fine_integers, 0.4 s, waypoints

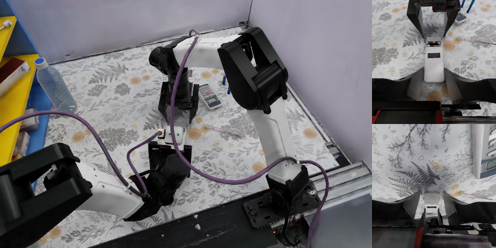R 350 -128 17, 5 -4 -100, -40 -92 2, 67. L 226 -73 22, 85 -39 -37, -41 -91 0, 55. Camera -137 3 702, 55 -17 -82, -31 -95 0
35037,-12779,1684,30500,-6280,837,6723,22649,-7250,2226,23597,-5059,16068,5482

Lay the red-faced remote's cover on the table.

34227,-12401,1496,30755,-6545,-223,6746,22654,-7259,2242,23599,-5077,16066,3987
